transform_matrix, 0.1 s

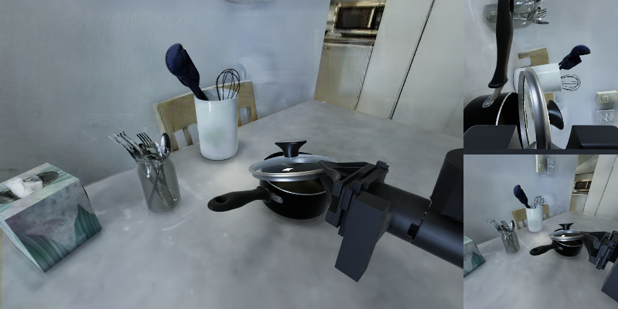R 530 143 142, 100 0 -8, 8 -16 98, 13. Camera 393 475 373, 64 -56 -52, -67 -75 -2
matrix: 0.014 0.076 0.997 0.530 0.987 -0.159 -0.002 0.143 0.158 0.984 -0.077 0.142; gripper: 0.013

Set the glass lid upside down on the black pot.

matrix: -0.001 0.047 0.999 0.526 0.986 -0.168 0.009 0.143 0.168 0.985 -0.046 0.173; gripper: 0.000
